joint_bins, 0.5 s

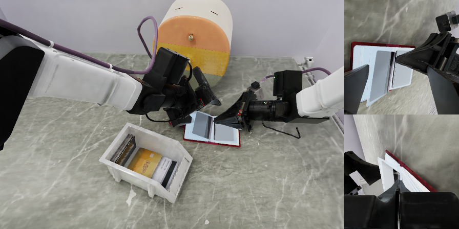R joints -1 121 56 16 -52 40, 401 -166 18, 42 78 -46, -10 -46 -88, 0. L joints -42 126 82 8 5 -60, 399 -114 57, 54 -61 -58, 3 -68 73, 91. Camera -14 -20 501, 66 -1 -75, 1 -100 3

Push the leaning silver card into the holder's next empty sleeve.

128 128 128 128 128 128 0 128 128 129 127 128 128 254
